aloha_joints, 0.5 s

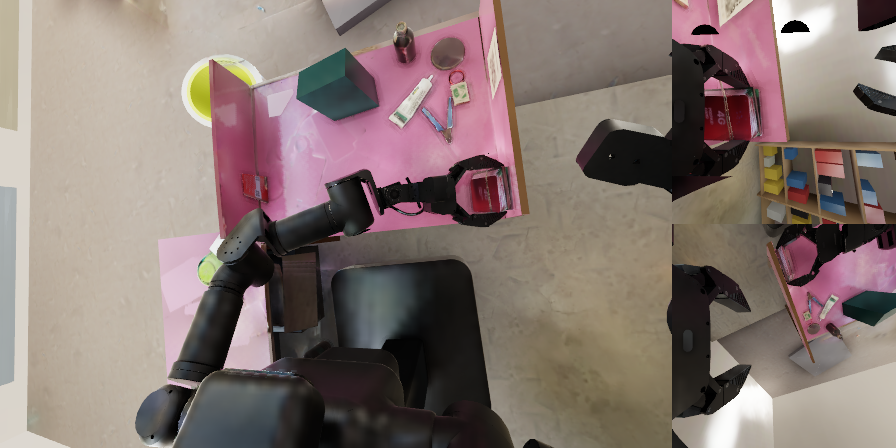R joints -93 -113 75 -137 -18 47 58, 413 -497 331, 60 -7 -80, 72 -39 58, 100. L joints 120 179 88 -71 45 7 -17, 343 -357 98, -1 -93 -37, -99 5 -11, 94. Camera 273 -237 853, 5 34 -94, -11 -93 -35
[2.101, 3.124, 1.539, -1.244, 0.790, 0.116, -0.291, 0.87, -1.632, -1.978, 1.302, -2.383, -0.322, 0.821, 1.017, 0.93]

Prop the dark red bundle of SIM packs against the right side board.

[2.097, 3.125, 1.539, -1.247, 0.792, 0.120, -0.290, 1.00, -1.632, -1.978, 1.302, -2.383, -0.322, 0.821, 1.017, 0.93]
